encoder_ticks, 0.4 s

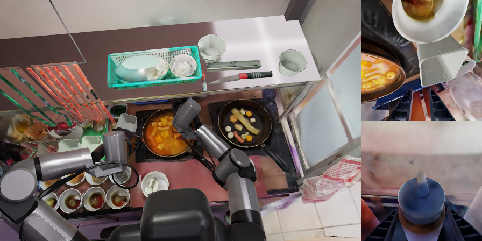R joints -69 -21 41 -54 173 -43 141, 713 -66 74, 89 9 -46, 9 -100 0, 66. L joints 61 151 75 -123 -111 -59 25, 460 143 120, 55 -1 -83, 37 90 24, 20. Camera 49 -47 1089, 41 -2 -91, -9 -100 -2
1259,1805,2509,1432,4018,1555,3654,66,2743,3772,2905,647,786,1381,2329,20

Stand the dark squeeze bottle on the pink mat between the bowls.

1259,1808,2509,1434,4022,1553,3657,43,2743,3772,2905,647,786,1381,2329,21
